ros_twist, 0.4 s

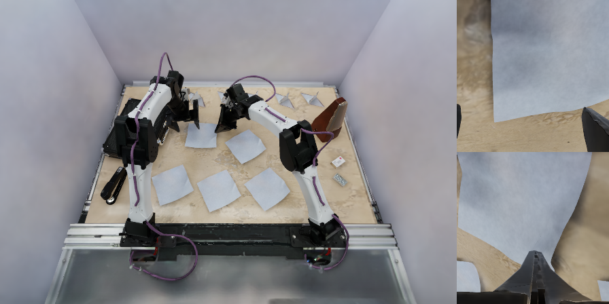R 442 69 55, 20 61 -77, 9 -79 -60, 0. L 443 198 71, 13 -19 -97, 5 -98 20, 86. Camera -106 21 856, 48 0 -88, 0 -100 0

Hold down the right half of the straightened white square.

right_twist: {linear: {x: 0.000, y: 0.004, z: 0.005}, angular: {x: 0.01, y: -0.01, z: 0.00}}
right_gripper: {position: 0.000}
left_twist: {linear: {x: 0.000, y: 0.001, z: -0.001}, angular: {x: 0.00, y: 0.00, z: 0.00}}
left_gripper: {position: 0.087}
